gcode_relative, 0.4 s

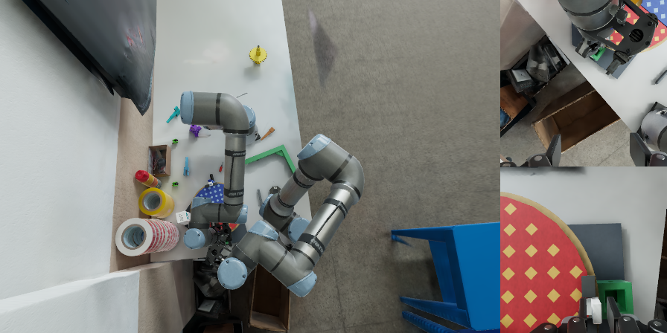R 325 169 114, -27 5 -96, 15 99 0, 22. L 296 299 391, 0 -1 -100, -87 -50 1, 66. Camera 219 244 1429, -11 -24 -96, -91 42 0

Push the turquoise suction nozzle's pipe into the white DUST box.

T1 G91 G1 X11.1 Y-2.1 Z41.6 A0.0 B0.0 C0.0 S22.5
